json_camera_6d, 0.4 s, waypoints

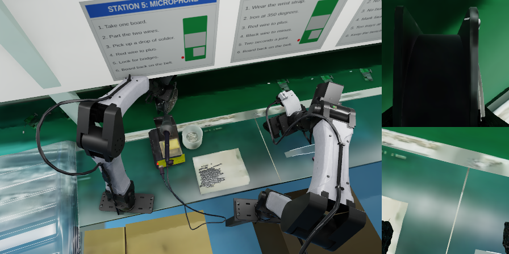R 302 -20 720, -24 -2 97, 90 -38 22, 94. L -106 -141 887, 20 8 98, 90 39 -22, 41. Camera 824, 0 -48 -88
{"right": {"position": [0.302, -0.020, 0.720], "rotation": [-0.370, -0.923, -0.109, 0.897, -0.385, 0.216], "gripper": 0.094}, "left": {"position": [-0.106, -0.141, 0.887], "rotation": [0.394, -0.919, -0.001, 0.897, 0.385, -0.215], "gripper": 0.041}}

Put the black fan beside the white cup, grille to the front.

{"right": {"position": [0.302, -0.020, 0.720], "rotation": [-0.371, -0.922, -0.109, 0.897, -0.387, 0.215], "gripper": 0.094}, "left": {"position": [-0.103, -0.150, 0.884], "rotation": [0.387, -0.921, -0.040, 0.897, 0.386, -0.215], "gripper": 0.034}}
